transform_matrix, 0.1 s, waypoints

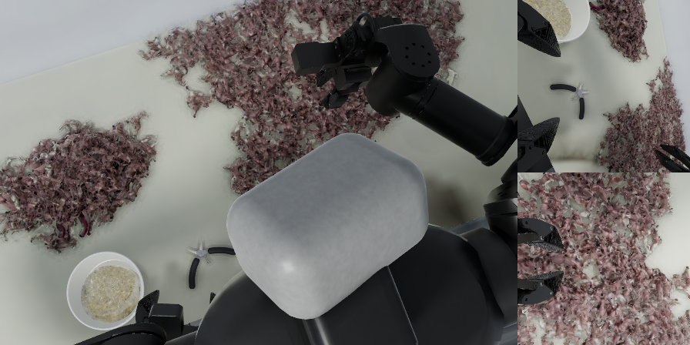R 388 -186 34, 3 26 -97, 99 -12 0, 34. L 103 200 95, 60 -24 -76, -38 -93 0, 92. Camera 85 64 1162, 17 -6 -98, -34 -94 0
right matrix: 0.120 0.992 0.027 0.388 0.959 -0.123 0.256 -0.186 0.257 -0.004 -0.966 0.034; gripper: 0.034
left matrix: 0.708 -0.376 0.598 0.103 -0.289 -0.926 -0.241 0.200 0.645 -0.002 -0.764 0.095; gripper: 0.092

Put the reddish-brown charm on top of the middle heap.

right matrix: 0.118 0.993 0.029 0.388 0.959 -0.122 0.257 -0.190 0.258 -0.003 -0.966 0.050; gripper: 0.037
left matrix: 0.709 -0.379 0.595 0.103 -0.289 -0.925 -0.245 0.200 0.643 0.001 -0.766 0.095
